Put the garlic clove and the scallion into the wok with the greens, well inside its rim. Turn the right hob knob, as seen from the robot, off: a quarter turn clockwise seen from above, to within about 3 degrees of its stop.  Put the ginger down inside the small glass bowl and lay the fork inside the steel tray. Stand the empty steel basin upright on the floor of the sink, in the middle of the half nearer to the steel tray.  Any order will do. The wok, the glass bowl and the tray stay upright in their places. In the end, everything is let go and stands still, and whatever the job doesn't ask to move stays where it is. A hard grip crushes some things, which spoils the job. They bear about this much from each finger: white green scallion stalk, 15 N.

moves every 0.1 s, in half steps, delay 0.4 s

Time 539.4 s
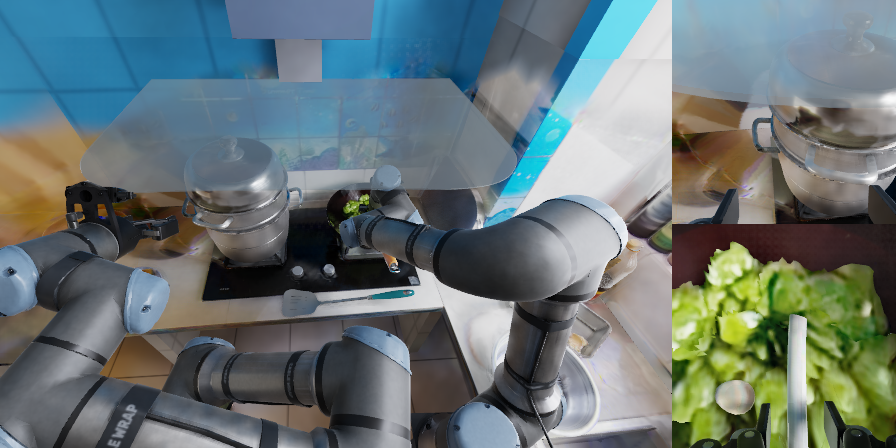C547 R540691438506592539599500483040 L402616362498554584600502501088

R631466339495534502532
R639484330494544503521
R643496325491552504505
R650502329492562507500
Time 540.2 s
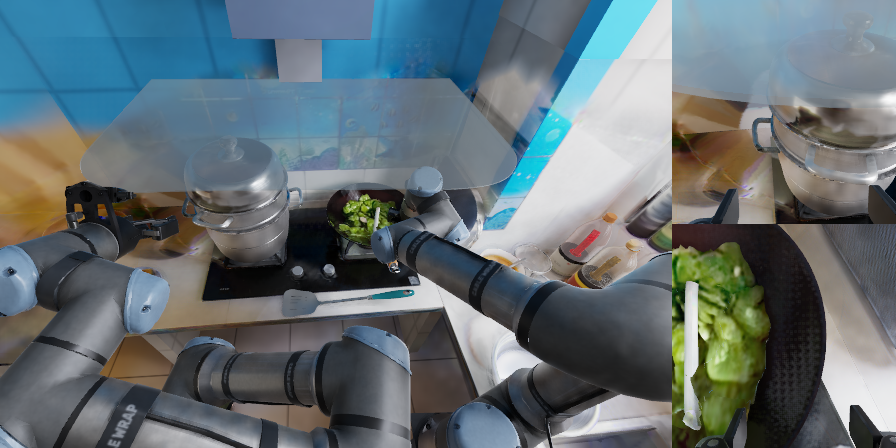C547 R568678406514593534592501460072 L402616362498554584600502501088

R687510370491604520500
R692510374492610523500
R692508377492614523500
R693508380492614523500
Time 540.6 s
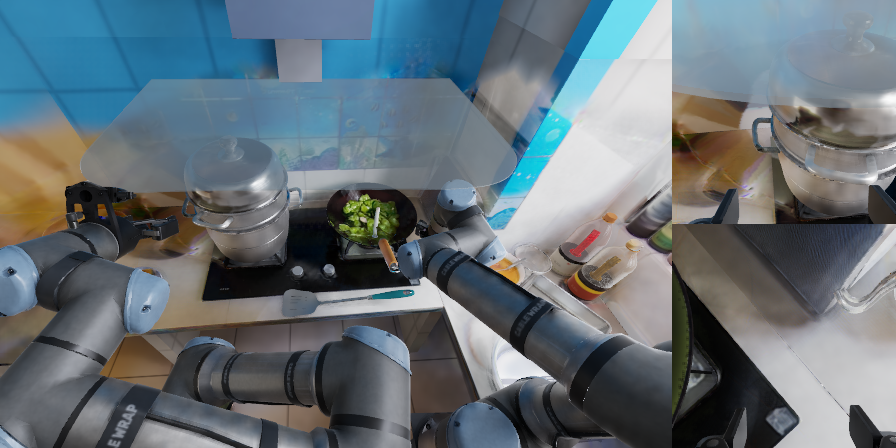C547 R588679389519595525572504431072 L402616362498554584600502501088

R693508380493616526500
R693508384494616524500
R693510384494614524500
R694518387496612523500
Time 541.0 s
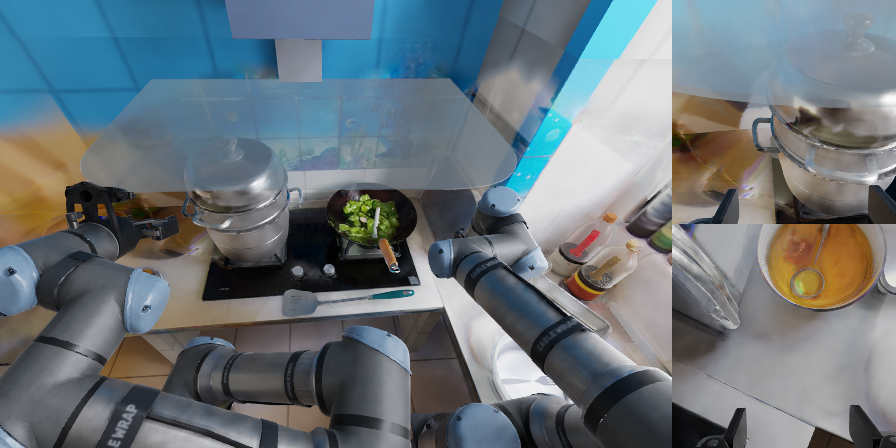C547 R609680376519597514538506408072 L402616362498554584600502501088

R693524389496610523500
R693536393499606522500
R694544396502602522500
R692558402506596519500
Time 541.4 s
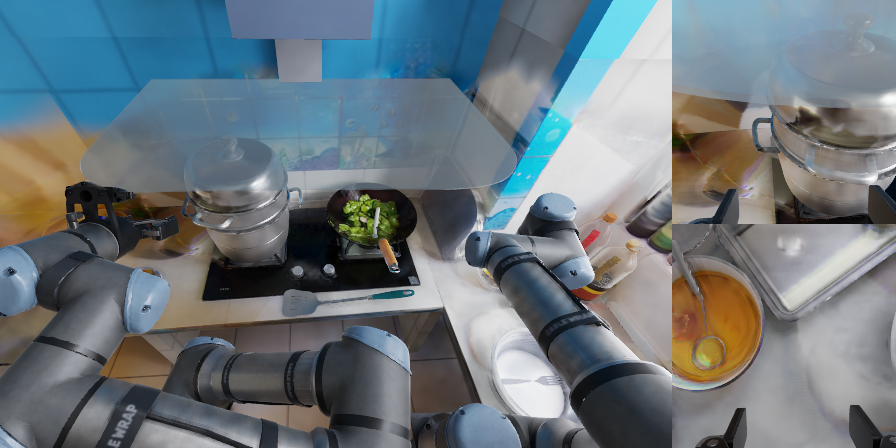C547 R635681361512599503485504401072 L402616362498554584600502501088

R692566407507592515500
R681570414508584514500
R669570419509576512500
R641562434509562509500
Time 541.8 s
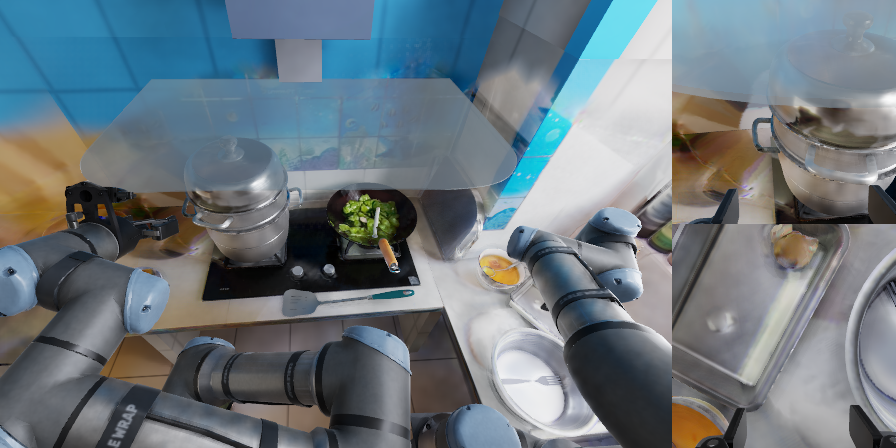C547 R658686349504600499445501417072 L402616362498554584600502501088

R614552446507550508500
R576536464504534505500
R548522478503522504500
R527512488502512501500
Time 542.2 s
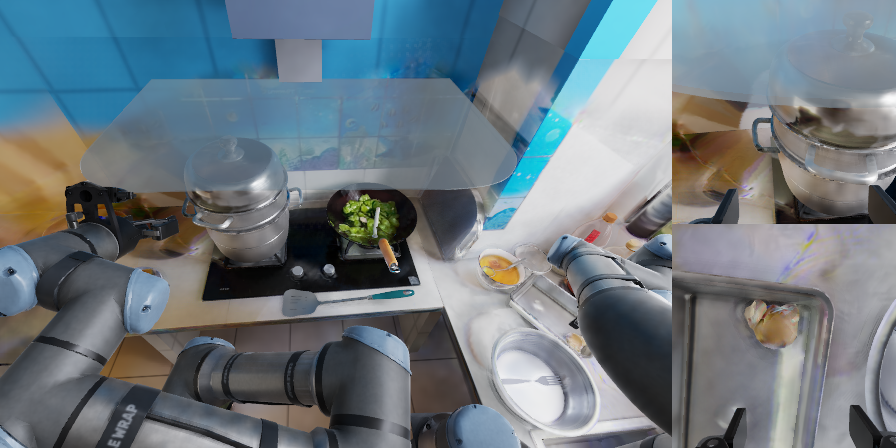C547 R678694339499600502421500438072 L402616362498554584600502501088

R513506493502506501500
R506502497
hold
hold
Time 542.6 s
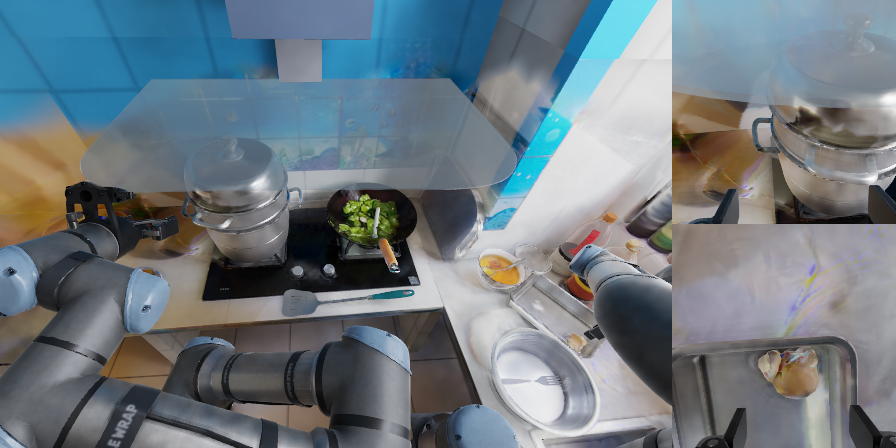C547 R685697336497600504415500447072 L402616362498554584600502501088

hold
hold
hold
hold
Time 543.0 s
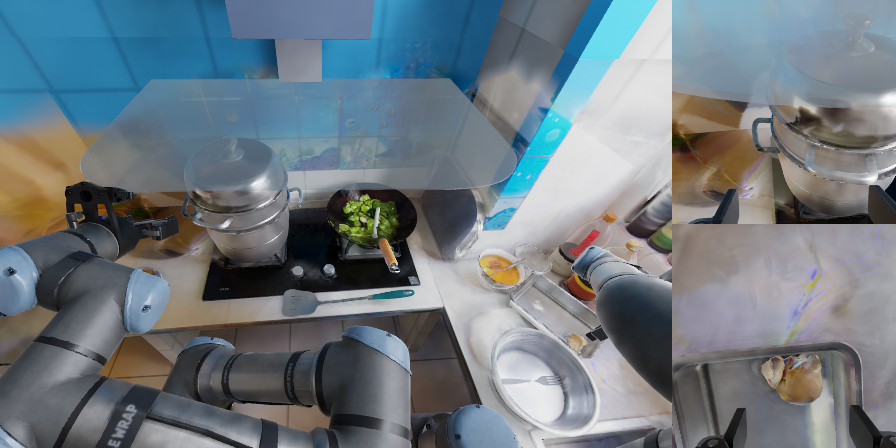C547 R686698335497600504414500449072 L402616362498554584600502501088

R499522502 L516518495495500497484
R498542504 L533534493490502492484
R494578506 L564568483481502485484
R492608507500498500500 L590594476473502478490
R492614507 L613624464463502468492
R492610507 L629644456454500463500
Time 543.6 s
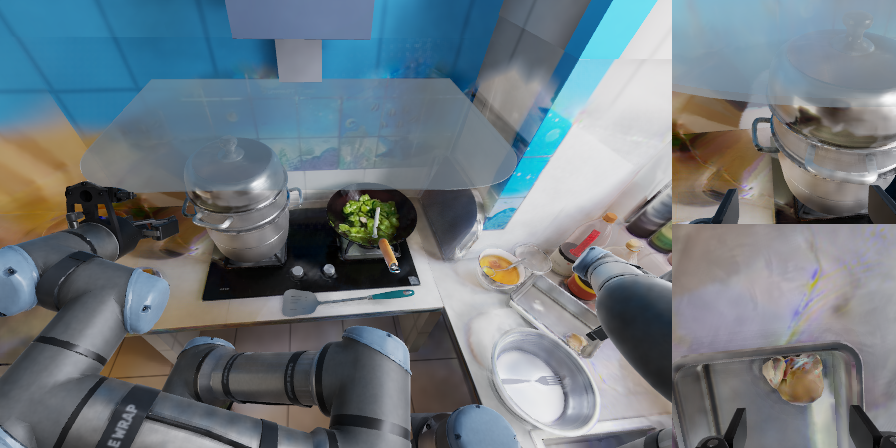C547 R687700336497600505414500449072 L404618362499555583600500501084

R491592504 L635660449446496457500
R492578502 L637668445438492455500
R495554502 L638676448427486454500
R496536500 L639678450417480455500
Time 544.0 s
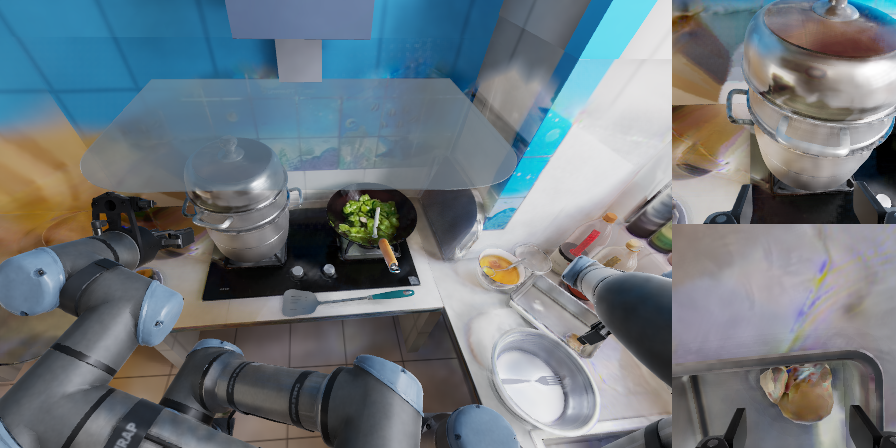C547 R686711337498600505415500448072 L414629359506564577600490501072

R496520500 L640680465409472466500
R496510500 L640682476403464477500
R496506500499498502460 L642678502407456495500
R497504501499498502460 L643676526412450511500
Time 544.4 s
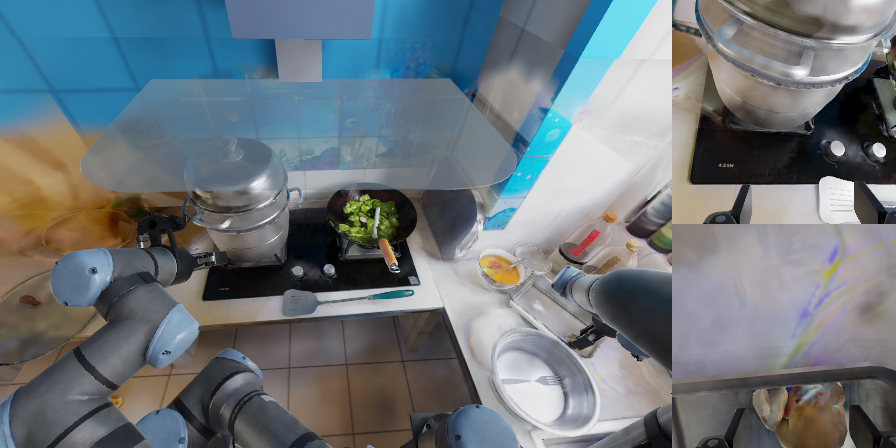C547 R686719337498600505415501448072 L433652352519582554595470512072

R497504501499500502460 L642664557430446528500
L642658578445444538500
R499476502500500500460 L643646601466444545500
R499452502500500500460 L643636617482444549500
